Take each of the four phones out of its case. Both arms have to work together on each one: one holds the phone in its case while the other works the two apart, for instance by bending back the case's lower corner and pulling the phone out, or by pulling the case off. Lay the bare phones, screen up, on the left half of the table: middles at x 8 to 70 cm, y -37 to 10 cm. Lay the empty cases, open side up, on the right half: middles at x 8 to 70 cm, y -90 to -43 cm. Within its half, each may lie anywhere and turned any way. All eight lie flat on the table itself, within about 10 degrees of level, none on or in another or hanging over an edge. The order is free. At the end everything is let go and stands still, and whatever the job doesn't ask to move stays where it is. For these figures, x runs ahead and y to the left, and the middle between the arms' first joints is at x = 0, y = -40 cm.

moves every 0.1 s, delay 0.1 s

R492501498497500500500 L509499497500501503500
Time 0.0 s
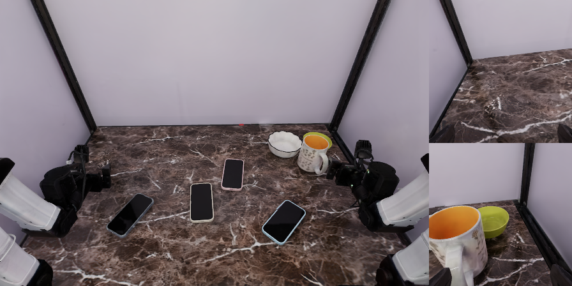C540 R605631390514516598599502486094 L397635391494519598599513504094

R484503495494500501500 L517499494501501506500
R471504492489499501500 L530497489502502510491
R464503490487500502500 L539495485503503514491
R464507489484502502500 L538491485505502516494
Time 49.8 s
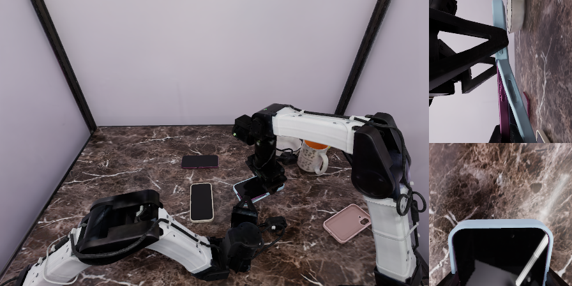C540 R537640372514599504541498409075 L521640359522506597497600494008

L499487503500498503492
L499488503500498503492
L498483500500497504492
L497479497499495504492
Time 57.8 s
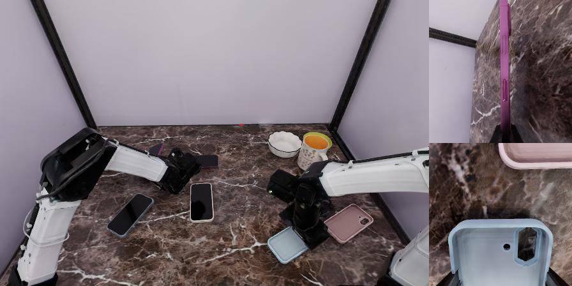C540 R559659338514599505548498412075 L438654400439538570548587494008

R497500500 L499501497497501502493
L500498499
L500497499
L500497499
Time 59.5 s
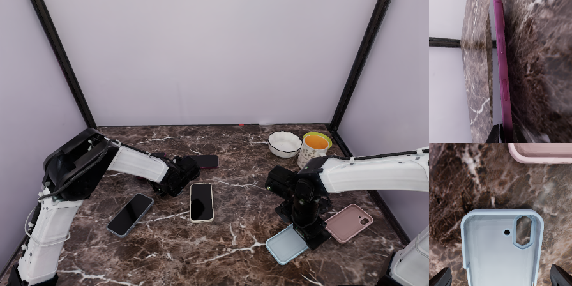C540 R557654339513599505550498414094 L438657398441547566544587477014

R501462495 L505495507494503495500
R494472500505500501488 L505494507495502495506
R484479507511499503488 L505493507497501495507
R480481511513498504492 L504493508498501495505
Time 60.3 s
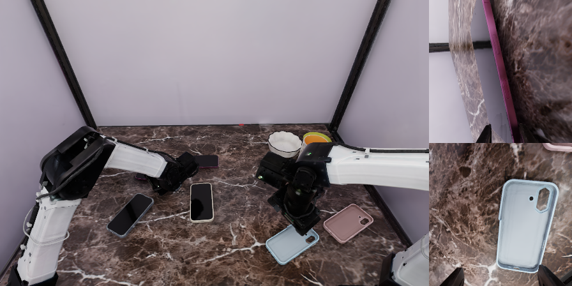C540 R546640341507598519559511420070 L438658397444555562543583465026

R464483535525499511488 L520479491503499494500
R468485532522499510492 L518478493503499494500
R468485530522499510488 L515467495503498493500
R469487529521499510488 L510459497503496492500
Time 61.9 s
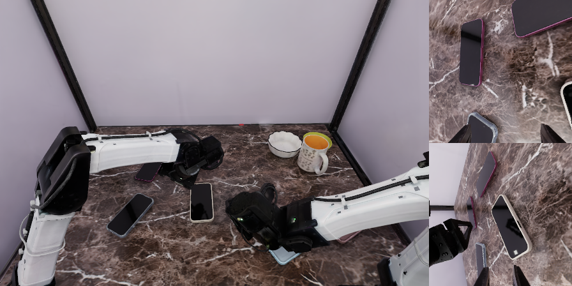C540 R506633348460550577546583470024 L465640381466579552587547485066

R477464485522506530500 L538517476495483472510
R486467492517507526500 L532513481496486477507
R491468496514507523500 L530511484497488479510
R496470499511507520500 L527509487497489481509
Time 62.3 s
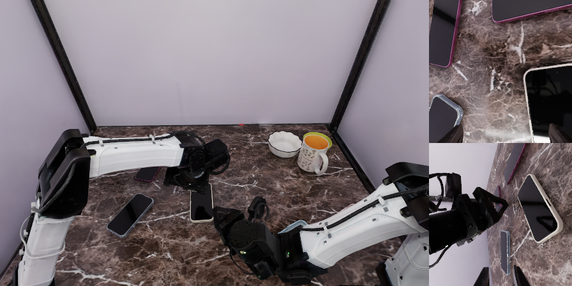C540 R497630341451528583530594485024 L473642374477586546596528496080

R499475499509506516500 L526508488497490482506
R500481498507505513500 L523507488497492484500
R503484499505504511500 L519506490498493486500
R504487502504504509500 L517506491498494488506
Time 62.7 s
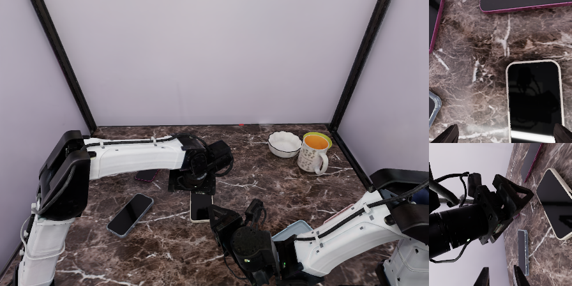C540 R494625340450516585518598492024 L478644372484589543599517503087

R506490503503503507500 L517503492498495488506
R506492503502503505500 L518501493499495487500
R506494503502503504500 L518501492499495487500
R506494503502503504500 L516501492499495488500
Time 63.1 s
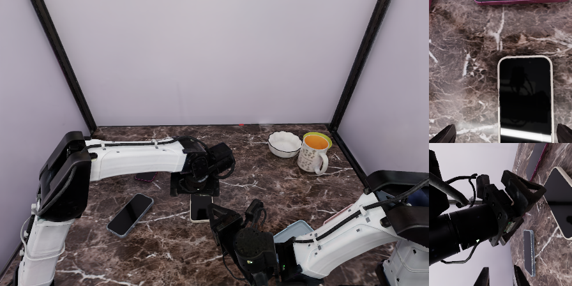C540 R494624339451513586515599494024 L481645370487590543599511507092

R505495502501502503500 L514499494499496490500
R503497501 L512498496499497491500
R501498501 L510498497498498493500
R500498501 L509498497498498493500
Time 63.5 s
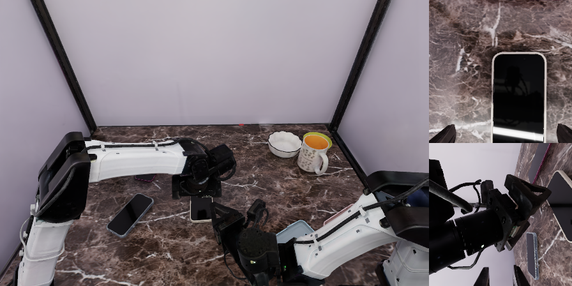C540 R495623340452511587512599494024 L482645369490590542599507509092

L508498497498499494500
L508498498499499494500
L506498499500499496500
L503499499
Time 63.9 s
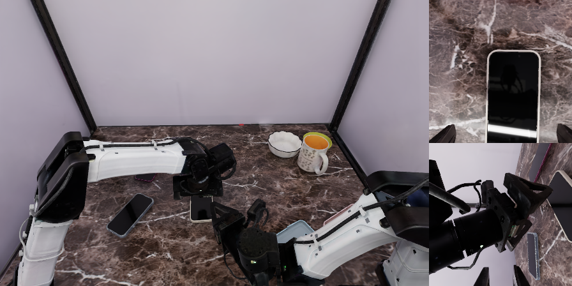C540 R495622340452511587512599495024 L484645369493591541599503510092

hold
L500502499
L499502500
L499502500
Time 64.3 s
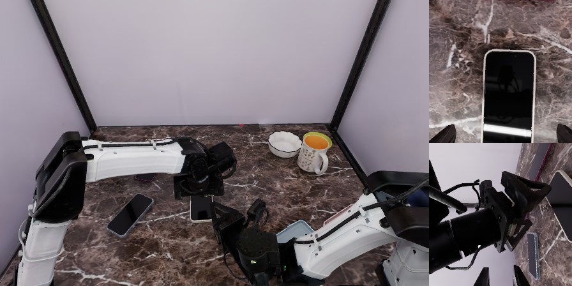C540 R495623340452511587512599494024 L485645368495591541599501511092

L499502500
L499502500
L499502500
L499502500
L498502500
L499502500
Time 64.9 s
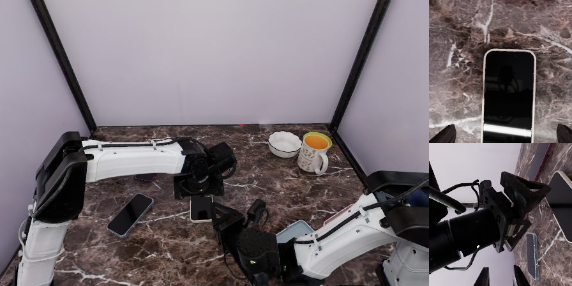C540 R496623340452511587513599494024 L485645368495591541599501511092

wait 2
R500498499
L501508507500502501500
L502516512500503501500
L503525518500504500500
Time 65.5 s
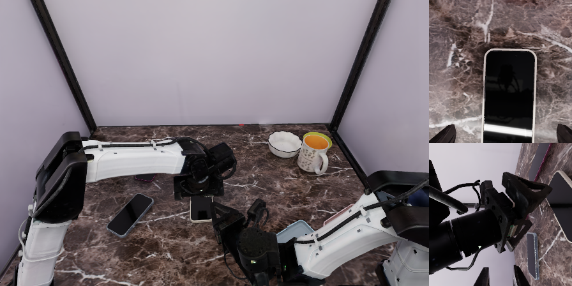C540 R496622340452511587512599494024 L485645368495591541599501510092

L502533521499504501500
L500536521499504502500
L500531517498503502500
L501525513498503501500
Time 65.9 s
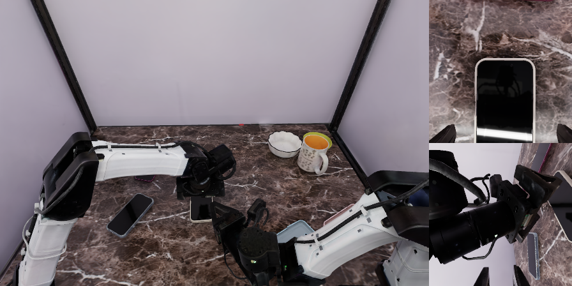C540 R496622340452511587512599494024 L486651373496590542600501508092

L502521511499503500500
L501521510
L500520508
L498521508498501501500
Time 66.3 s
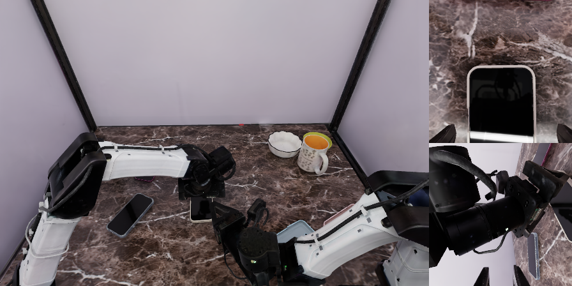C540 R496622340452511587512599494024 L487654375497590543600500506092

L498520508497501501500
L497521507497501501500
L497521507497501502500
L497518506498501501500
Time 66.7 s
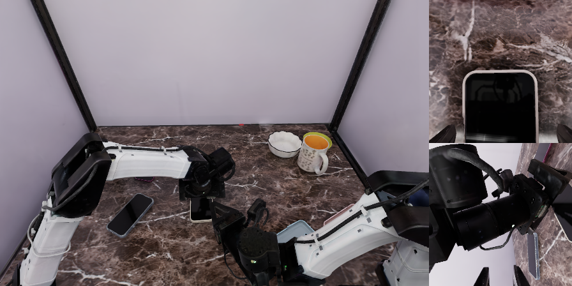C540 R496622340452511587512599494024 L487656376497590543600500506092

L498516504
L498513504
L498511504
L497511503
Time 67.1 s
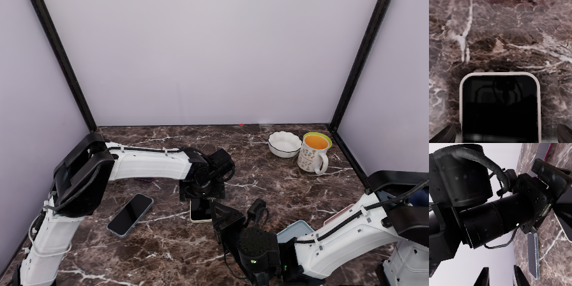C540 R496622340452511587512599494024 L487658377497590543600500506092

L497511503497501502500
L497511503497501502500
L498508502
L500502501
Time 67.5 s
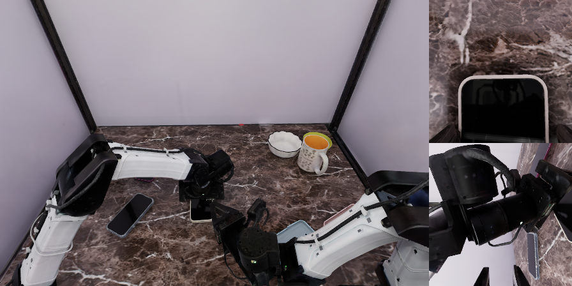C540 R496622340452511587512599494024 L486661377496591542600502505092

L502498500
L502498500
L502498500
L501498500
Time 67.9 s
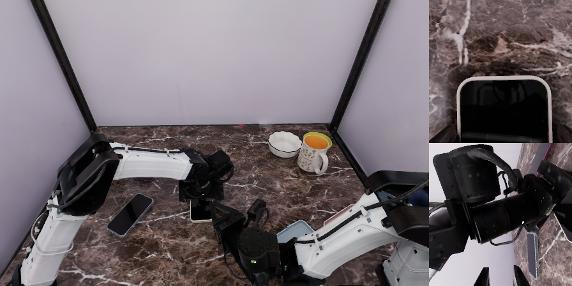C540 R496622340452511587512599494024 L486661377497591541600502505092

L500498500
L500498500
L500498500
L500498500
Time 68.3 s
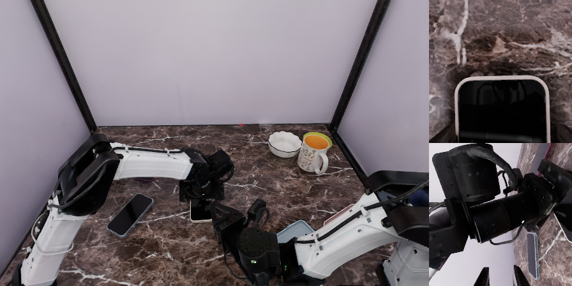C540 R496622340452511587512599494024 L486661377497591541600502505092

hold
hold
hold
L499499501501499500462
L499499501501499500462
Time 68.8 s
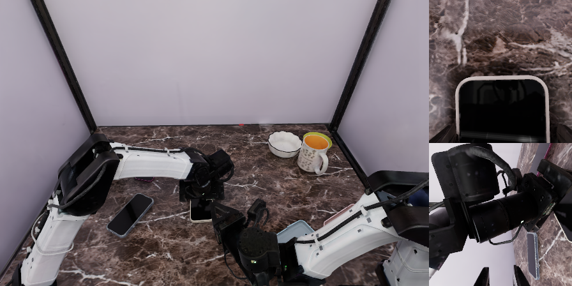C540 R496622340452511587512599494024 L486661377496591541600502505086

L499499501501499500475
L500499501501499499480
L500499501501499499480
L500499501501499499480
R498501503 L500490501
R496501506 L500480501
R493502510 L500465501501501499490
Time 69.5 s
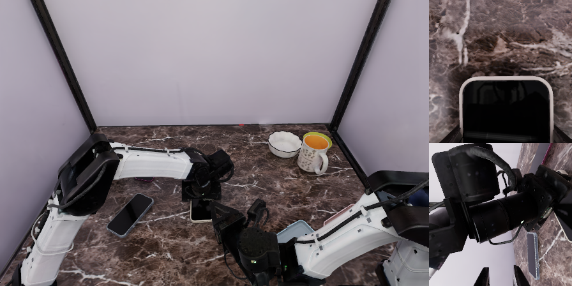C540 R496622340452511587512599494024 L486661377496591540600502505075

R490502512 L501450502501503498490
R488502514 L503440504502504497490
R482502519 L505442507502512494490
R479501522 L504448508501518493490
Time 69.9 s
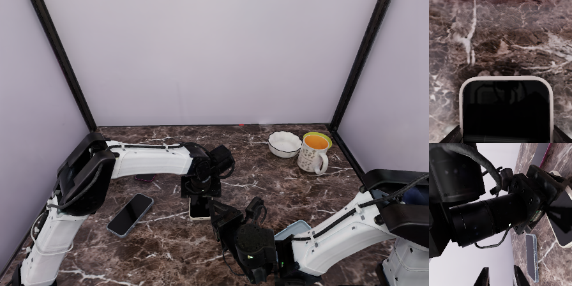C540 R494624342452512587513599494024 L486655377495592539600504503075

R481500519 L502460506501518493490
R483501518 L503470506501520493490
R485500515 L505478503501521494490
R484500515 L508480503501521493490
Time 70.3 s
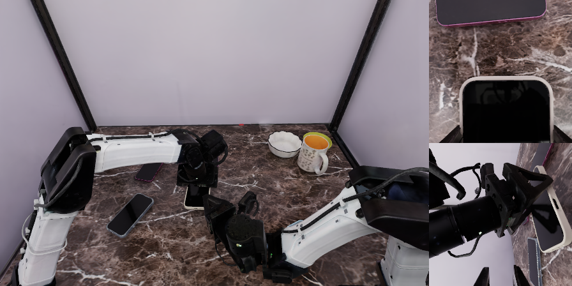C540 R490625348452512587512599493024 L484648380503592538600501490075

R488500513 L511478503502517492490
R489500511 L511474504502516491490
R490501509 L511472505503516491490
R489501510 L510472506503517490490
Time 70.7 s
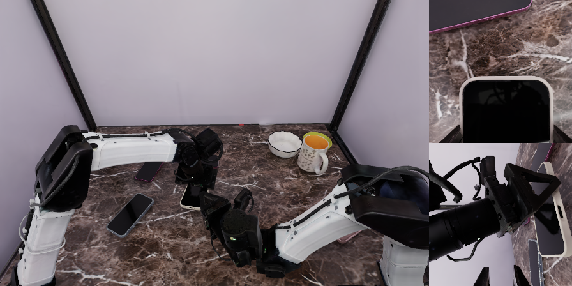C540 R488626351452512587512599492024 L485648380510593534597499475075

R490501511 L509473505503516491490
R491501511 L510473505503516491490
R491501511 L511473505503516490490
R492500508 L511474503503513491490
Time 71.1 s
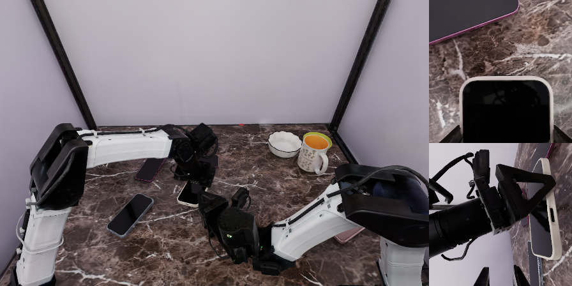C540 R487627353452513587512599492024 L484647381515594532594497466075

R493499506 L511474503504510491490
R494497505 L510474502504507492490
R494496505 L510475501505505492490
R495496505 L510475501505504492490
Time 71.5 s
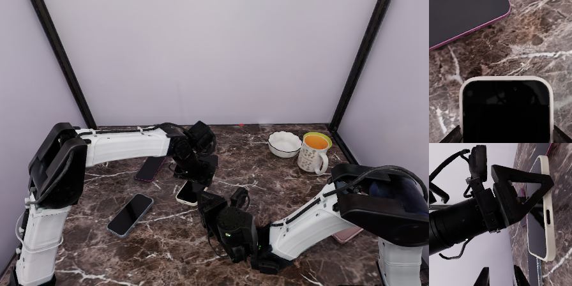C540 R486628353451513586512599492024 L485647382518594530591495460075

R496497504 L509475502505504492490
R498499502 L508476503504503493490
L507483503503502495490
L504494501
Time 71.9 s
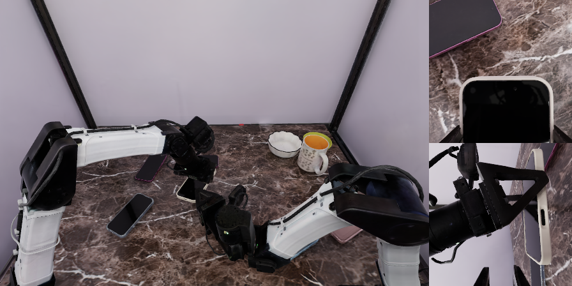C540 R485627355451511587512599494024 L486641382524591533590492457075

L502502500
L501504500
L500504500
L500504501
L500504501
L500504501
L500504500
L500504500
L500504501
L500504501
R499504502500501500494 L500504501
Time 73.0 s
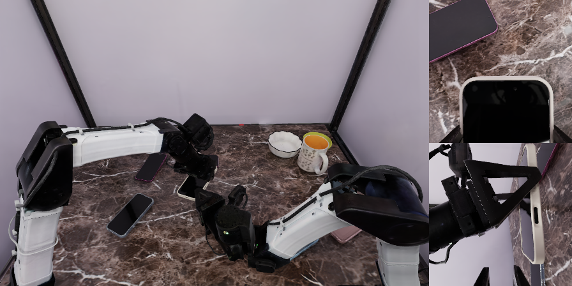C540 R485627355451511587512599494024 L487640382526591533589491456075

R497508504500501500494 L500502500
R498508504
R499509504500501499492
R499507504500501500492
